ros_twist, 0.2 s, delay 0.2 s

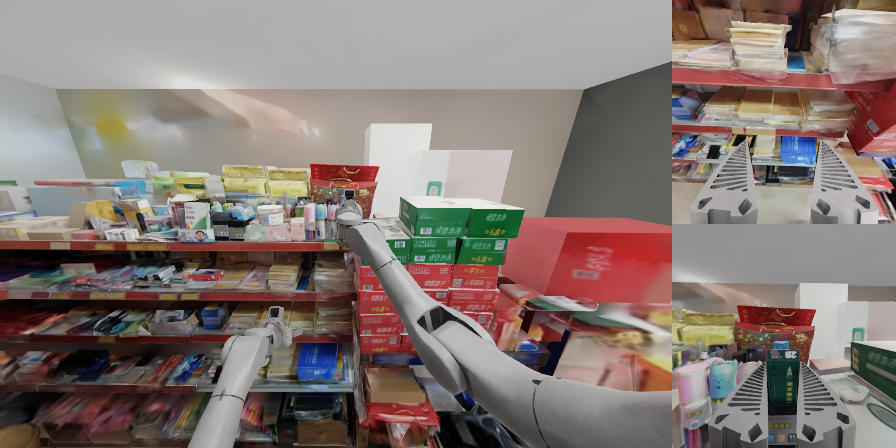R 725 -35 174, 100 -6 0, -6 -100 -1, 54. L 535 229 -324, 77 0 -64, 2 -100 3, 118. Base. Camera -119 23 335, 96 0 -28, 0 -100 0

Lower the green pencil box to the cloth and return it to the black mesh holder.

right_twist: {linear: {x: 0.001, y: -0.001, z: -0.018}, angular: {x: 0.00, y: 0.00, z: 0.00}}
right_gripper: {position: 0.047}
left_twist: {linear: {x: 0.000, y: 0.000, z: 0.000}, angular: {x: 0.00, y: 0.00, z: 0.00}}
left_gripper: {position: 0.118}
cmd_vel: {linear: {x: 0.000, y: 0.000}, angular: {z: 0.00}}
